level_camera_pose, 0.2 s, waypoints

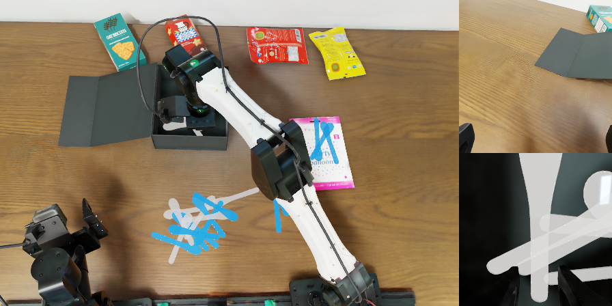R -14 900 409, 0 100 0, -10 0 100, 28. L -278 789 150, -34 39 85, 91 -8 40, 90. Camera 924, 6 94 34, 100 -7 0
R497725352500600500490500600028 L431697288466539585591492540090

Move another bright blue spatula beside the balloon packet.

R497724352500600502490498599028
